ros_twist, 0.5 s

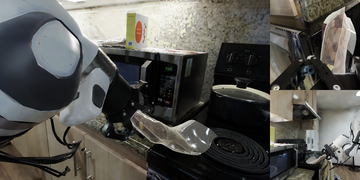R 596 -195 140, 70 -9 -71, 71 -9 70, 45. Camera 333 -433 336, 65 70 -29, 74 -67 5

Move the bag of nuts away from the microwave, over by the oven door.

twist: {linear: {x: 0.020, y: -0.025, z: -0.071}, angular: {x: 0.00, y: 0.04, z: -0.02}}
gripper: {position: 0.004}
